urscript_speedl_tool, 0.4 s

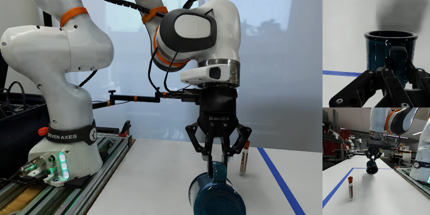R 118 241 376, -2 94 -34, 100 -1 -8, 26. Camera 385, 0 28 96, 100 -1 0

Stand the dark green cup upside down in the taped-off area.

speedl(in_tool([0.044, -0.001, 0.012, 0.01, -0.09, -0.02]), a=5)
rq_move(255)
